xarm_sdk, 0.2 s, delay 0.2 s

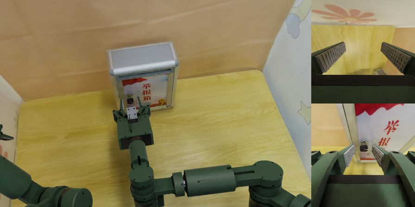R 537 77 146, 86 5 -50, 6 -100 0, 46. L 388 435 167, 30 -2 -95, 95 3 30, 85. Camera 67 47 953, 49 -6 -87, -11 -99 0
right.set_servo_cartesian([537.2, 76.9, 146.0, -179.9, -59.8, 3.5])
right.set_gripper_position(458)
left.set_servo_cartesian([388.1, 435.5, 167.4, 162.6, 1.5, 91.4])
left.set_gripper_position(850)

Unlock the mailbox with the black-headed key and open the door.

right.set_servo_cartesian([540.9, 77.0, 144.2, -179.9, -59.8, 3.4])
right.set_gripper_position(374)
